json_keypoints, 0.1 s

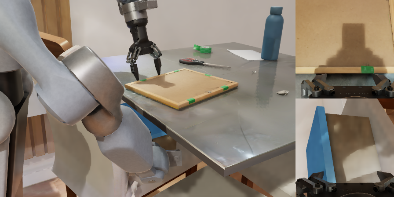R 397 169 -234, 7 91 -41, -4 -41 -91, 103. L 421 210 12, 17 -26 -95, -84 -54 0, 92. Camera 263 -749 319, 15 92 -36, 99 -16 0
{"right": {"points": [388.6, 59.6, -184.8, 399.3, 193.9, -177.4, 394.7, 143.9, -289.9]}, "left": {"points": [400.3, 241.3, 125.6, 373.4, 179.4, 11.6, 467.8, 239.9, 11.6]}}

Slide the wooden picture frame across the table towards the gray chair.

{"right": {"points": [390.9, 55.0, -186.8, 402.2, 189.0, -182.2, 397.8, 137.7, -292.7]}, "left": {"points": [401.7, 229.9, 124.3, 374.0, 167.9, 10.4, 468.7, 229.4, 9.8]}}
